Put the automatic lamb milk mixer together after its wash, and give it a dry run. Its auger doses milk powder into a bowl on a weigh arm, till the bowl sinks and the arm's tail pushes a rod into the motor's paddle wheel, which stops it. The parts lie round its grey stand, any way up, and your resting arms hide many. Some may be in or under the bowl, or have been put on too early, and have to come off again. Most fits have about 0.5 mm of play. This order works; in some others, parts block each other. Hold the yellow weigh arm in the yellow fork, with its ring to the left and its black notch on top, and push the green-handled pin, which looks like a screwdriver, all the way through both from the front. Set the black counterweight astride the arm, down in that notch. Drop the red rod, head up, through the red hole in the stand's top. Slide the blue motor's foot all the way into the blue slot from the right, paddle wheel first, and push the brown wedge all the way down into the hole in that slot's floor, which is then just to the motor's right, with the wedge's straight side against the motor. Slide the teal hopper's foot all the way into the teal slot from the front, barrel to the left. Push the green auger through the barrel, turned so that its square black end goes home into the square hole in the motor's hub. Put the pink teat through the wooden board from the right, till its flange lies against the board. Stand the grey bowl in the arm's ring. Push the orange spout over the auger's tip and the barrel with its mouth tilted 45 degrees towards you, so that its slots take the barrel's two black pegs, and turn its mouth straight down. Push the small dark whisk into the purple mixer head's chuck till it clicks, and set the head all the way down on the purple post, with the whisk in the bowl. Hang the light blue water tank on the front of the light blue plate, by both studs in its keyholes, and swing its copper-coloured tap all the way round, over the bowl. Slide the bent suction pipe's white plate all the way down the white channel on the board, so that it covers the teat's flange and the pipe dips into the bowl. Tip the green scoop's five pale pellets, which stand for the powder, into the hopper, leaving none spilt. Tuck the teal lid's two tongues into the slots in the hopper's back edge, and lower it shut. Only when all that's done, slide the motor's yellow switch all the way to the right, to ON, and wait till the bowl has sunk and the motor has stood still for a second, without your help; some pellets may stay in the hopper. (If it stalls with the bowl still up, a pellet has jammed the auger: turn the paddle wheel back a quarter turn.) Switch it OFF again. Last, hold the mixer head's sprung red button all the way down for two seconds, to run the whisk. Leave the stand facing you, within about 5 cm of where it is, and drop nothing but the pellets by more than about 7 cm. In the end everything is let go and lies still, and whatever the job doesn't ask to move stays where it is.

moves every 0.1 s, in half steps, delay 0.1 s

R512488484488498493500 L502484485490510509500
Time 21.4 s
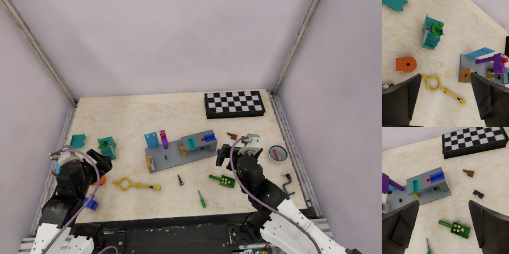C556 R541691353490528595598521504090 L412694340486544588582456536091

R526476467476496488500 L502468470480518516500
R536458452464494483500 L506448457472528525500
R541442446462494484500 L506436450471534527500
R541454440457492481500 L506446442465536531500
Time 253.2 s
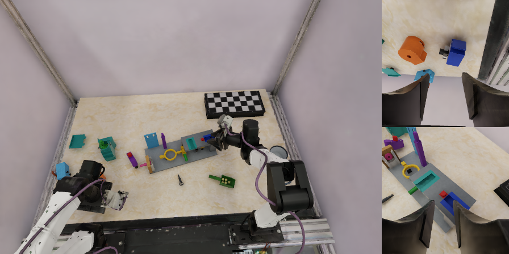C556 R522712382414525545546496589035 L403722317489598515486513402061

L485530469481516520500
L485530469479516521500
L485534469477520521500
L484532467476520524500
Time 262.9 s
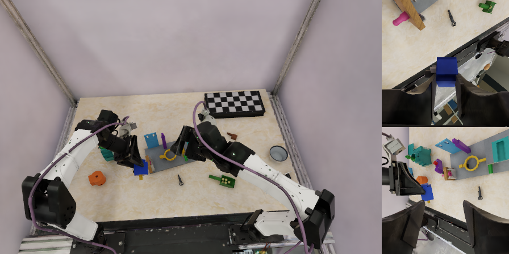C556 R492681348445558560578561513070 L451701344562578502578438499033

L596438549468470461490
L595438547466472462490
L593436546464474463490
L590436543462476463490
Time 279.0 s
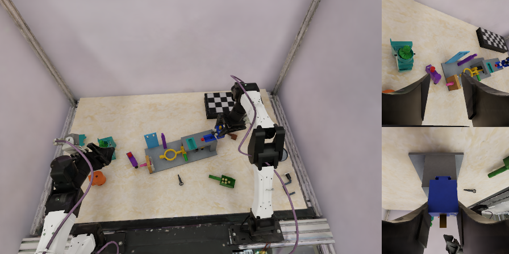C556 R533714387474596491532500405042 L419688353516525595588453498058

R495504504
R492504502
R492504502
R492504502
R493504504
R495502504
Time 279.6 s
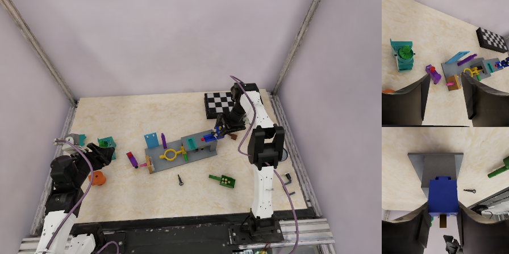C556 R532714387475596491532499405042 L419688353516525595588453498058

R495502504
R497502503
hold
hold
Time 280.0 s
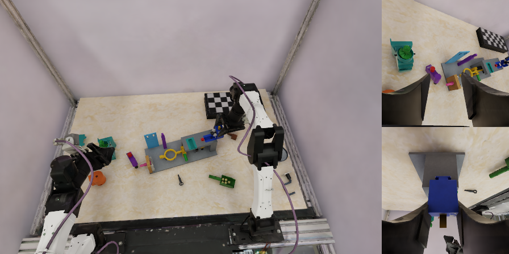C556 R532715387475596492532500405042 L419688353516525595588453498058

hold
R500502500
R499502498
R498502499
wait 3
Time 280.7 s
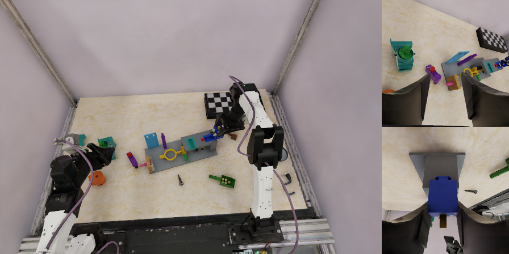C556 R531715387475596492532500405042 L419688353516525595588453498058

R498502499
R498504499
R498504499
R499504498
R500504500
hold
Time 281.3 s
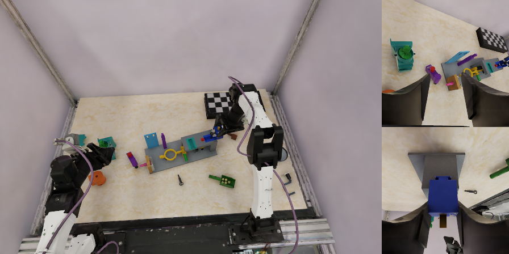C556 R531715387475596491532500405042 L419688353516525595588453498058

R500504500
R500504500
R499504498
R499506498
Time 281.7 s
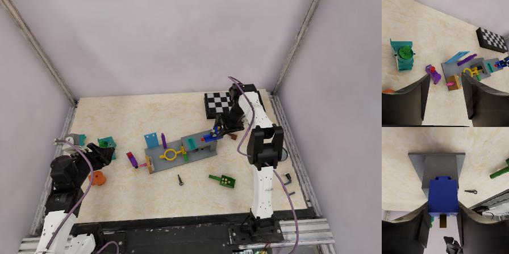C556 R531715387475596492532500405042 L419688353516525595588453498058

R498504499
R497504497
R495504497
R495502497
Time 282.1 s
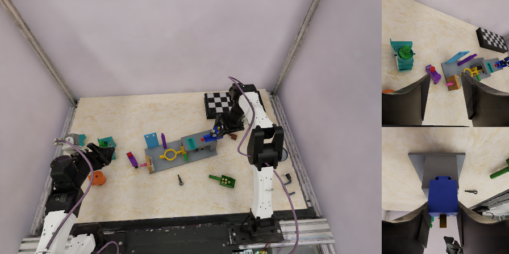C556 R531715387475596492532500405042 L419688353516525595588453498058

R495502497
R495502497
R495502497
R495502497
R496502499
R498502499
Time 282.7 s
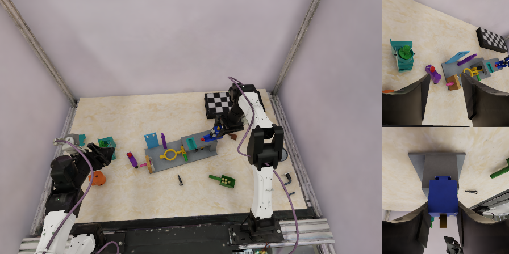C556 R531715387475596492532500405042 L419688353516525595588453498058

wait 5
R501502502
R500500500
hold
hold
R498500501
R496502499
R491500498
R489500497
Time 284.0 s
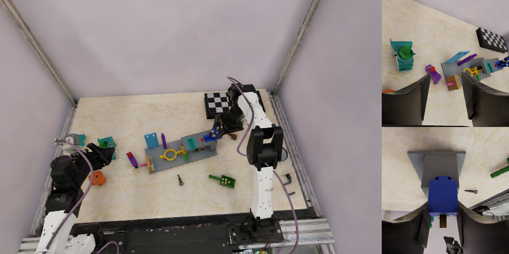C556 R530715387475596492532500405042 L419688353516525595588453498058

R484500494
R479500494
R479500492
R476502490
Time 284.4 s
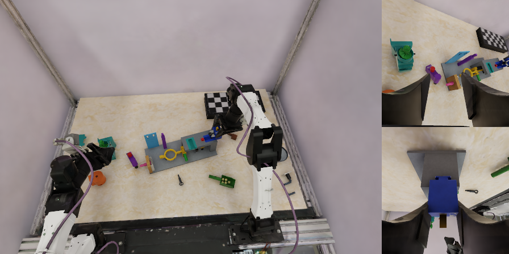C556 R529715386476597492531500405042 L419688353516525595588453498058

R500500500
R500500500
hold
R501500504
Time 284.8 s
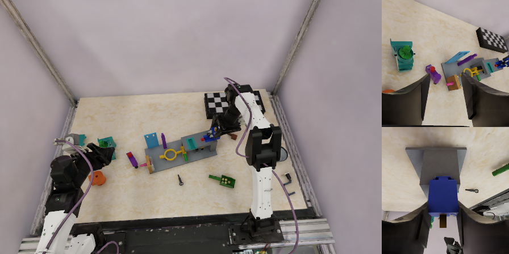C556 R527715386476597491532500405042 L419688353516525595588453498058

R501500504502500499526
R501500504502500499526
R501500504502500501525
hold
hold
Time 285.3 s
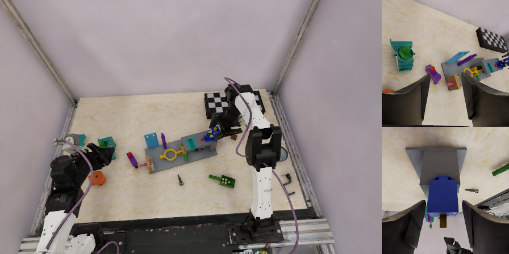C556 R527716386476597491532500405067 L419688353516525595588453498058

hold
hold
hold
hold
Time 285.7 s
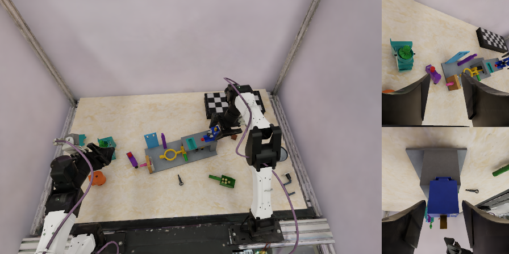C556 R527716386476597491532500405067 L419688353516525595588453498058

hold
hold
R502496499
hold
hold
R498496501
R498496501
R498496501
R500496500
R500496500
R500496500
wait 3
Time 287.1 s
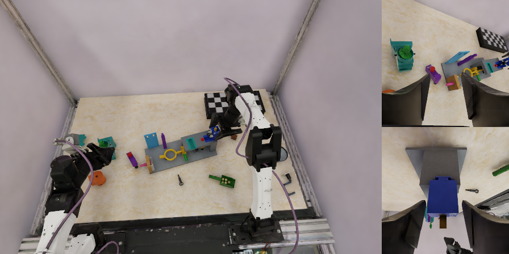C556 R527716386475597492532500405067 L419688353516525595588453498058

R507496502
R514494504
R521488506
R526484511
R522484510
R519486509
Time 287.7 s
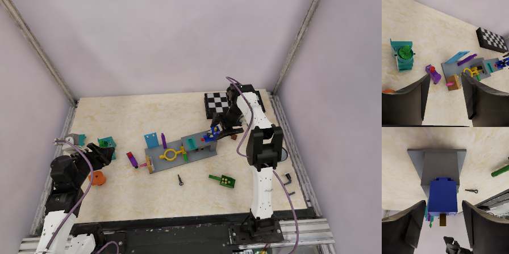C556 R529714387475597493532501405067 L419688353516525595588453498058

R516492506
R518492505
R521494508
R523498508495502497500
